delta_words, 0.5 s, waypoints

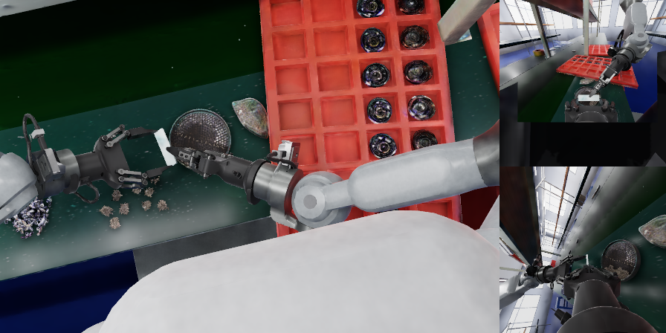R -145 1013 197, -87 35 35, 43 88 19, 5. L -163 1014 198, 76 56 33, 40 0 -92, 71. Camera 1086, 0 99 16, 100 0 0

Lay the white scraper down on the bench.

R right 1 away 1 tipaway 1 close 5 L tipaway 0 open 15
